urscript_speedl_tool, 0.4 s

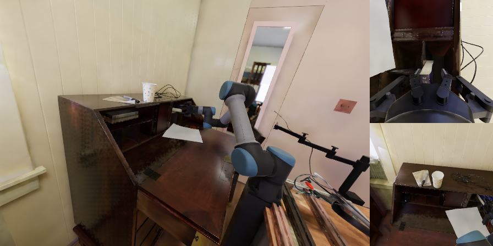R 10 256 1132, -98 13 14, -13 -99 1, 59. Camera 422, 6 32 95, 98 -17 0

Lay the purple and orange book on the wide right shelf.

speedl(in_tool([0.001, -0.001, -0.011, 0.00, 0.00, 0.01]), a=5)
rq_move(26)
